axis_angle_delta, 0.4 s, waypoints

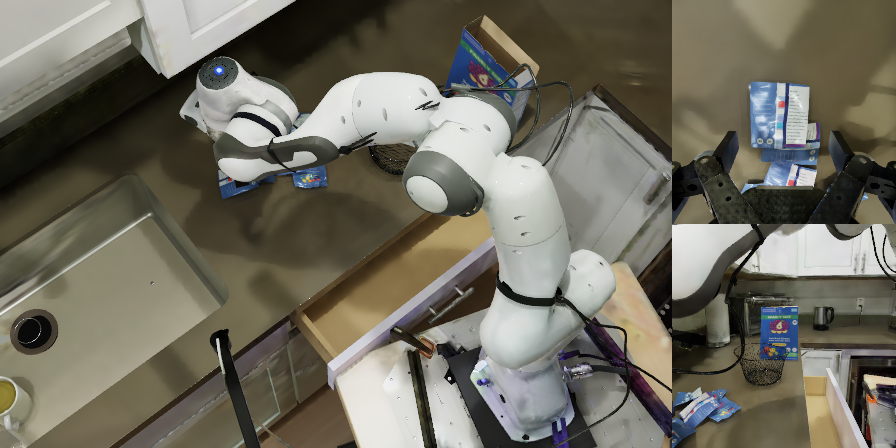R 554 392 61, 4 1 -100, 100 -4 4, 88. Camera -312 486 1575, 40 -15 -90, -34 -94 0

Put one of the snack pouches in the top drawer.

position: -0.9 0.5 -5.3; rotation: -0.37 0.93 0.03 2.7; gripper: 8.7
